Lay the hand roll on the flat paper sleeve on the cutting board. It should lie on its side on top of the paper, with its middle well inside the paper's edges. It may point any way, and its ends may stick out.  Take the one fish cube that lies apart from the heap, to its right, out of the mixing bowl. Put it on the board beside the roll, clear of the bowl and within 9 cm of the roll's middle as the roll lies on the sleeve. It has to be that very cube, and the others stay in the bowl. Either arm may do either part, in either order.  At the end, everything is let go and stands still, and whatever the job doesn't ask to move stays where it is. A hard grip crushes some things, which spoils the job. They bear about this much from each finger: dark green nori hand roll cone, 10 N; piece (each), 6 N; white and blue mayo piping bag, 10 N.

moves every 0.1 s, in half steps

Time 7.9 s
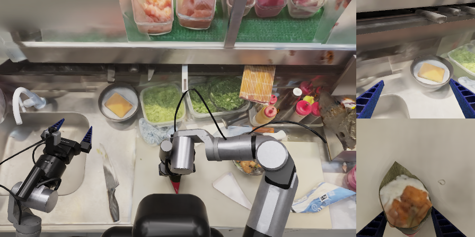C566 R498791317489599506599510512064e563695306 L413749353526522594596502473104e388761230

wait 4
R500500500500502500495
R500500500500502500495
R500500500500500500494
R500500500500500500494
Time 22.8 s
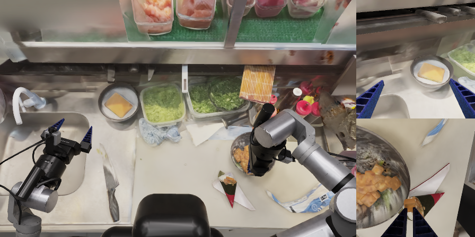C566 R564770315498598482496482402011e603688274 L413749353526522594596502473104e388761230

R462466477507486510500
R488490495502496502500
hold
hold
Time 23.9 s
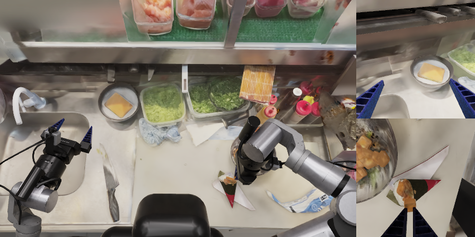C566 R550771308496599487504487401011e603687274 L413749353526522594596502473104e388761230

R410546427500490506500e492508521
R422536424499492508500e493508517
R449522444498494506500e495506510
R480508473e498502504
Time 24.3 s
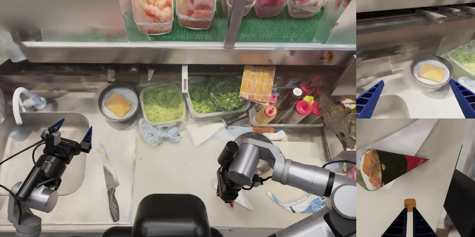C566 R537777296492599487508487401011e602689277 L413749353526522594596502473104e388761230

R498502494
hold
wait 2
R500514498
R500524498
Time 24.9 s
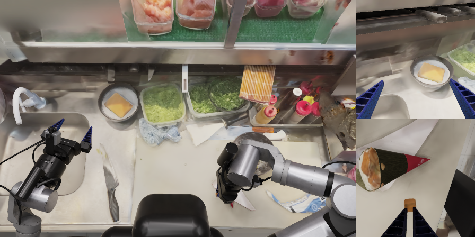C566 R537779296492599487509488401011e602689277 L413749353526522594596502473104e388761230

R500526496
R500524498
R500522496
R500520496
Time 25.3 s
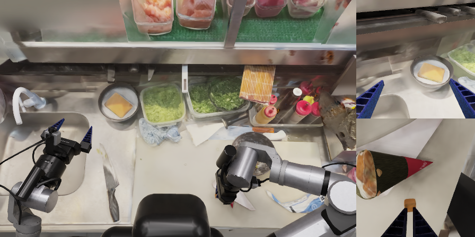C566 R536784296492599487509488401011e601691278 L413749353526522594596502473104e388761230

R500516496
R500514498
R500514498
R500514498
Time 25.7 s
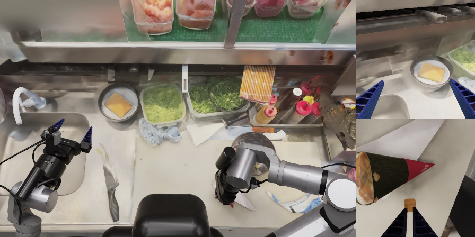C566 R536787296492599487509488401011e601692279 L413749353526522594596502473104e388761230

R500512498
R500512498
R502510498
R502510498
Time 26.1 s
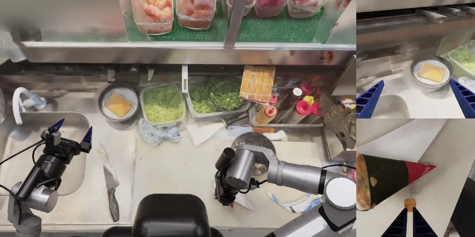C566 R536788296492599487509488401011e601693280 L413749353526522594596502473104e388761230

R500510500
R500508498
R500508498
R500510498
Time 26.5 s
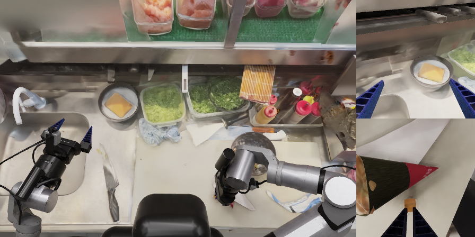C566 R537790296492599487509488401011e601693280 L413749353526522594596502473104e388761230

R500510498
R500508498
R500508498
R500510498
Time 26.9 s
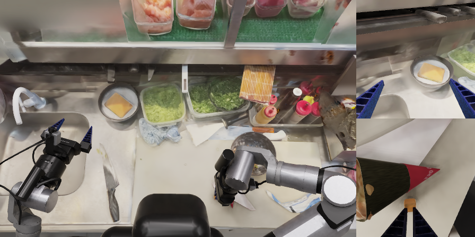C566 R536792296492599487509488401011e600694281 L413749353526522594596502473104e388761230

R500510498
R500506498
hold
hold
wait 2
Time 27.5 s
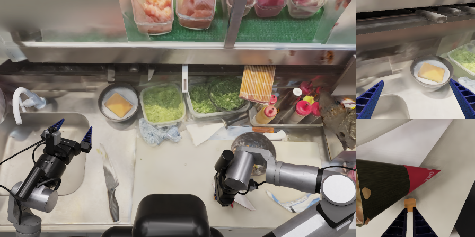C566 R536793295492599487509487401011e600695281 L413749353526522594596502473104e388761230

R500500500500500500523
R500500500500500500523
R500500500500500500514
hold
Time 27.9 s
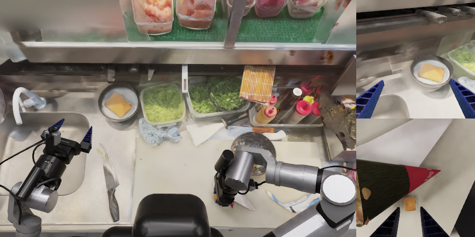C566 R536793295492599487509487401033e600694281 L413749353526522594596502473104e388761230

hold
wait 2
R500470500
R500442500
R499414508
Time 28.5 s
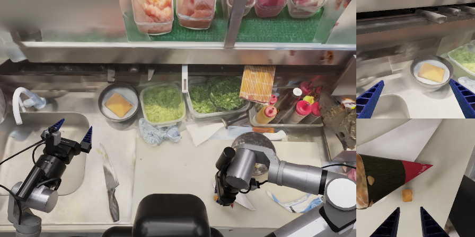C566 R537785295492599485508486401033e601691279 L413749353526522594596502473104e388761230

R498400506
R499404508
R499414508
R498450506
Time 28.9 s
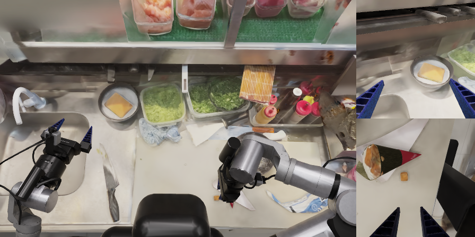C566 R536768295492599486509486401033e602686274 L413749353526522594596502473104e388761230

R498484506
hold
hold
hold
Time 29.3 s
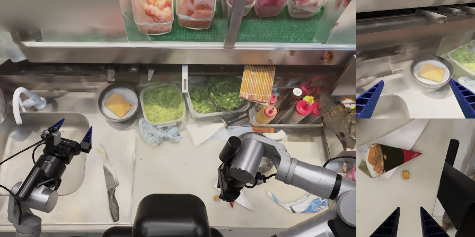C566 R536767295492599486509487401033e602685274 L413749353526522594596502473104e388761230

hold
hold
hold
hold
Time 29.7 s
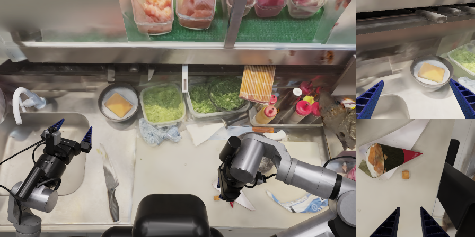C566 R536767296492599487509487401033e602685274 L413749353526522594596502473104e388761230

hold
hold
hold
hold
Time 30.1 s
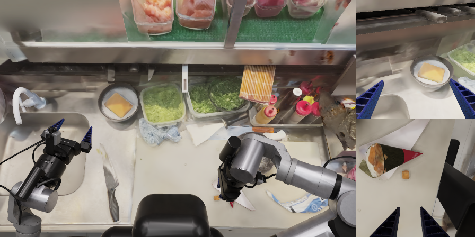C566 R536767296492599487509487401033e602685274 L413749353526522594596502473104e388761230

done
